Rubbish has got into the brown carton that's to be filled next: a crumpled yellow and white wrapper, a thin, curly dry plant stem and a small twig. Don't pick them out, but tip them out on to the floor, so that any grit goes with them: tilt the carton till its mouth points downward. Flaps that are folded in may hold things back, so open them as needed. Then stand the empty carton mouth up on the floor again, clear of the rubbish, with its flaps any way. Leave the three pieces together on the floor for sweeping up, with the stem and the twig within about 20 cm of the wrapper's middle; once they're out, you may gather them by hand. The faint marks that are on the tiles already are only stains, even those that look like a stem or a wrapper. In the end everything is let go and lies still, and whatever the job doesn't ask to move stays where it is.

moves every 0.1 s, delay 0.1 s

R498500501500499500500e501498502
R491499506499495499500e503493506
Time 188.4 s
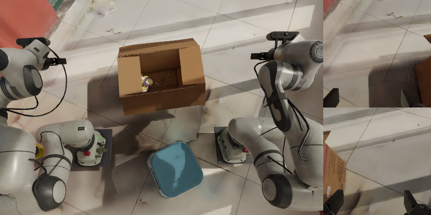C573 R624710381497587550600503500088e613666231 L370710376500587550600498504088e394667226

R481499512499489499500e506486514
R470498520498484499500e509477523
R461499524498480499500e509473529
R451499527498477499500e509470536
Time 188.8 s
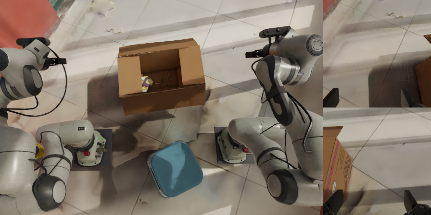C573 R613710387489588546597501522088e616659239 L370710376500587550600498504088e394667226

R442501528498474499500e508470541
R434504528499471499500e506470547
R424507527499469500500e503471552
R417511524500468501500e498474556
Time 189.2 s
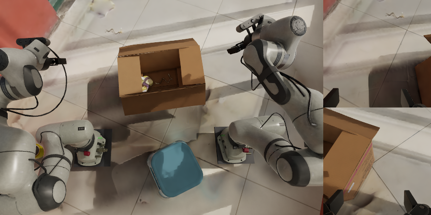C573 R586712398473589536580499561088e618648256 L370710376500587550600498504088e394667226

R412515519500467502500e493478559
R409518513501467503500e488482558
R407521506501468504500e484487557
R408523500501470505500e481492555
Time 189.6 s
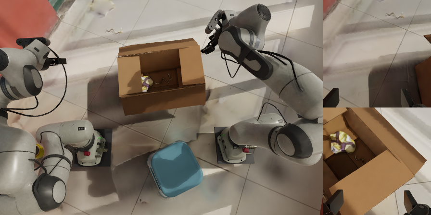C573 R548719403457588520542500591088e615641279 L370710376500587550600498504088e394667226

R413525493501472505500e478496551
R420525488501475506500e477500545
R428523485501478506500e477503538
R438521484501481506500e478504532
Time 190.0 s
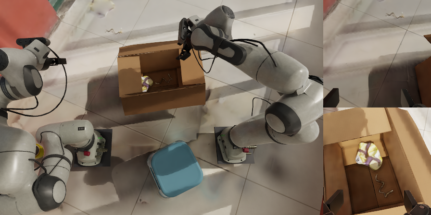C573 R514730398446584502504501600088e607640297 L370710376500587550600498504088e394667226

R450518485500485505500e481505526
R464513488500490504500e486504518
R480507494500495503500e492503510
R493502498e497501503
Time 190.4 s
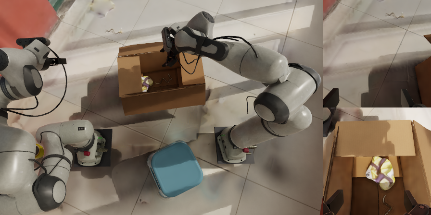C573 R498736393442581493488500599088e601641306 L370710376500587550600498504088e394667226

hold
hold
hold
hold
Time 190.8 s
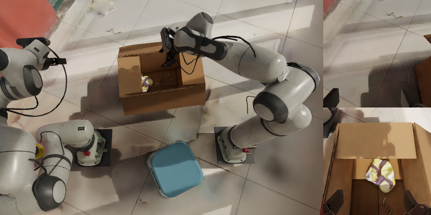C573 R498736393442581493488500599088e600641306 L370710376500587550600498504088e394667226

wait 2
R495506499500500500460
R491511499500500500460
R480526498500500499460
R471537498501500500460
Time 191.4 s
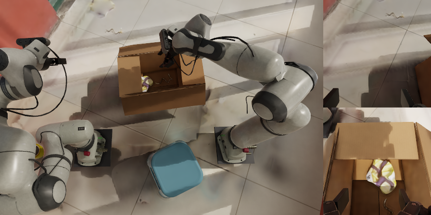C573 R495741392442581492488501599066e597643310 L370710376500587550600498504088e394667226

R462548497501500500460
R459552497500500500460
R458552498500500500460
R458552499501501501462
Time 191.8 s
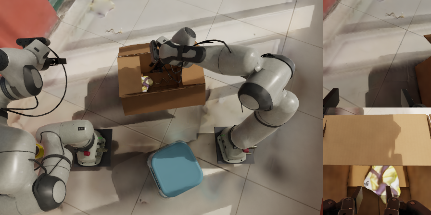C573 R479762390442581492487501599029e587650321 L370710376500587550600498504088e394667226

R463548498501501500472
R467543497500500500481
R477526500500500500490
R486516502
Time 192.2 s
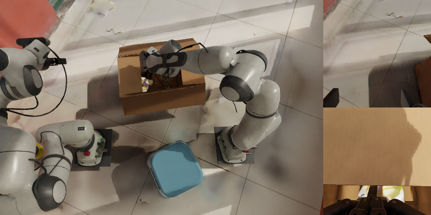C573 R466780388442581492488501599000e577658330 L370710376500587550600498504088e394667226

R495496501
R497484500
R499469500
R499461499
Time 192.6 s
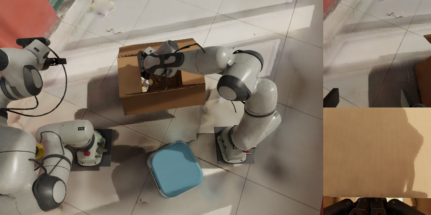C573 R465775389442581493488500599000e576658330 L370710376500587550600498504088e394667226

R494458498
R490461498
R484466498
R480466498
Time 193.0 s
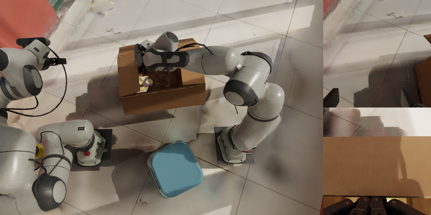C573 R461758388442581493488500599000e579654325 L370710376500587550600498504088e394667226

R475468497
R473471497
R468479497
R463484497
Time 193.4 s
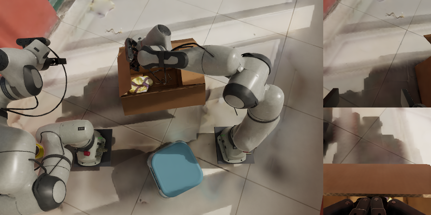C573 R450745386442581493488500599000e576655323 L370710376500587550600498504088e394667226

R460491497
R460495498
R470500499
R479502500
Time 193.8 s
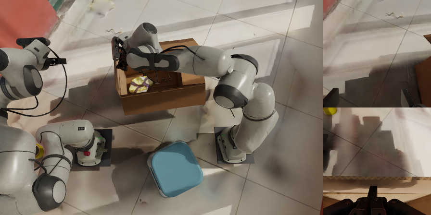C573 R434742384442581493488500599000e569660325 L370710376500587550600498504088e394667226

R492502501
R498500501
hold
hold
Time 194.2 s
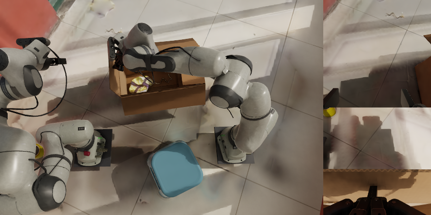C573 R432743385442581493488500599000e567662326 L370710376500587550600498504088e394667226

hold
R507499500 L502503500499500499500
R514498501499501500500 L504507500498500497500
R533494503497501501500 L510516501495500494488
R546491504496501502500 L513522502493500491488
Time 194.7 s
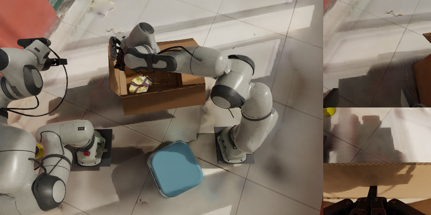C573 R438742385442581492489502599000e571659324 L371714375503588547600494504086e393665228

R561488505495502503500 L517527503490500489478
R566487503495503503500 L518529504490500488487
R568490503494503503500 L520530504489500487476
R568492504493503503500 L520530503490500487486
